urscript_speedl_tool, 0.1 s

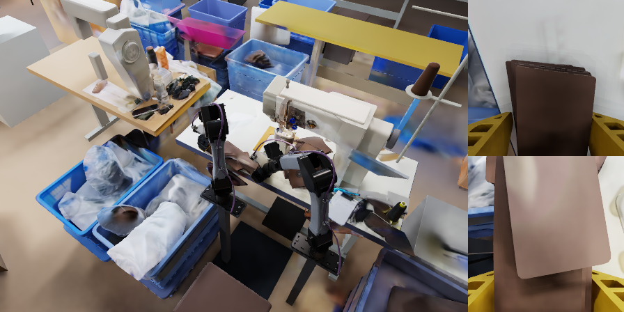R 121 1127 856, -42 83 36, 66 1 75, 61. L -134 1130 1043, -9 99 6, 64 1 77, 62. Camera 1144, 0 76 65, 100 0 0

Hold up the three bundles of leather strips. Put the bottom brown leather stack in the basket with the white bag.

speedl(in_tool([0.003, 0.001, 0.009, 0.01, 0.03, 0.00]), a=5) # right
rq_move(196) # right
speedl(in_tool([0.184, 0.008, 0.021, 0.01, 0.08, -0.07]), a=5) # left
rq_move(196) # left
